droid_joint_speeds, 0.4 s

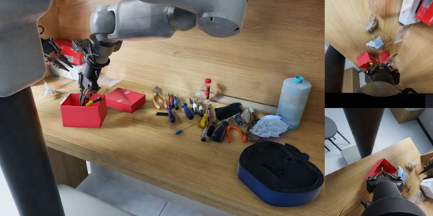R joints -9 36 -63 123 -20 -8 -56, 222 -28 61, -11 38 -92, 47 83 29, 11. L joints 82 -63 -33 -123 -159 5 -75, 297 80 149, 23 -73 -64, 93 -4 38, 20. Camera -392 -636 541, 77 38 -51, 44 -90 0

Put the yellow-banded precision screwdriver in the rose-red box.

[-0.06, -0.08, 0.06, -0.19, 0.28, 0.28, 0.16, 1.00, 0.00, 0.00, 0.00, 0.00, 0.00, 0.00, 0.00, 0.77]
